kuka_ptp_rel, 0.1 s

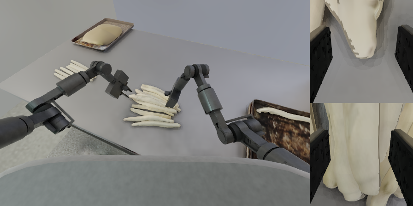R joints 148 -101 -101 -46 15 93 -53, 589 -74 91, 14 23 -96, 94 -34 5, 39. L joints -136 -86 140 -53 -48 65 86, 686 206 71, 18 -36 -91, -86 39 -32, 42. Torso joints 428. Base. Camera 63 -2 808, 59 2 -81, 1 -100 -1

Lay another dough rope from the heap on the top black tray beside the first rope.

R: PTP_REL {A1 -0.02, A2 -0.08, A3 -0.06, A4 0.66, A5 -0.03, A6 -0.66, A7 0.00}
R: GRIP(38.9)
L: PTP_REL {A1 0.00, A2 -0.54, A3 -0.04, A4 1.17, A5 0.00, A6 -0.58, A7 0.49}
L: GRIP(41.4)
